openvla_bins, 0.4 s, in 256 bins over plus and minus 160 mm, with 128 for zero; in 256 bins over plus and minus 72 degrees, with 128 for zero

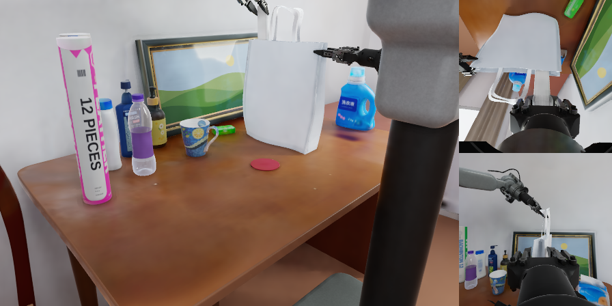R 271 -307 1084, -85 -26 46, 52 -34 78, 41. L 107 -463 1189, 56 44 70, -71 -18 68, 43. Camera 446, 0 -93 -38

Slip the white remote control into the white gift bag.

128 128 128 128 128 128 115 129 133 130 128 128 128 115
